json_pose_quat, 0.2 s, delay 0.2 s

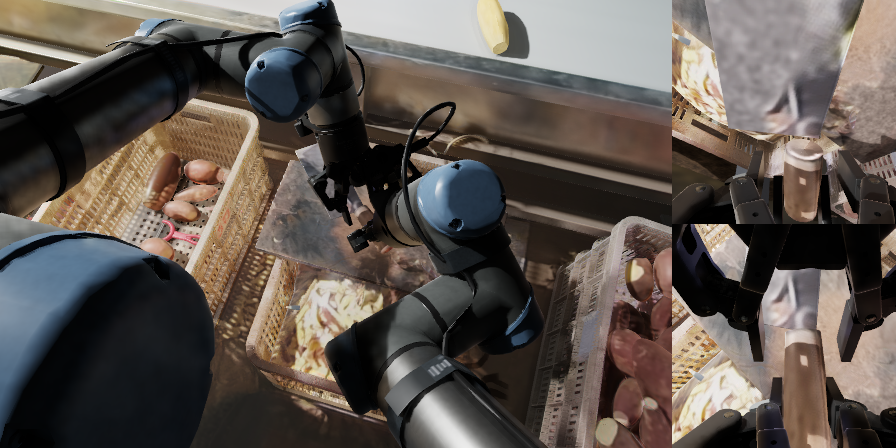R 478 44 425, 29 31 -91, 74 -68 0, 29. L 503 72 429, -34 -37 -87, 73 -68 1, 53. Camera 152 -1 1053, 44 15 -88, 30 -95 -1
{"right": {"position": [0.478, 0.044, 0.425], "rotation": [0.085, -0.894, -0.393, -0.198], "gripper": 0.029}, "left": {"position": [0.503, 0.072, 0.429], "rotation": [0.106, 0.887, 0.383, -0.237], "gripper": 0.053}}

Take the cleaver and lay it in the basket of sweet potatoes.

{"right": {"gripper": 0.000}, "left": {"position": [0.502, 0.070, 0.425], "rotation": [0.105, 0.886, 0.384, -0.240], "gripper": 0.000}}
